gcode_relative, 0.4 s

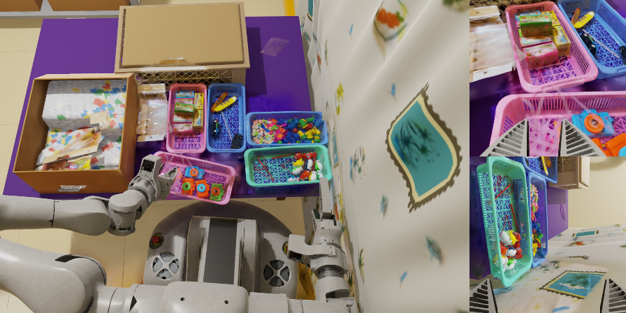R 352 -266 187, 93 -1 -37, 37 1 93, 119. L 456 185 72, 67 -13 -73, -20 -98 -1, 35. Camera -40 -36 1231, 43 1 -90, 6 -100 2

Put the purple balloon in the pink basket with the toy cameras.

T1 G91 G1 X0.0 Y0.0 Z0.0 A0.0 B0.0 C0.0 S119.0
T2 G91 G1 X-9.9 Y-8.1 Z27.8 A0.1 B0.1 C-0.1 S36.4
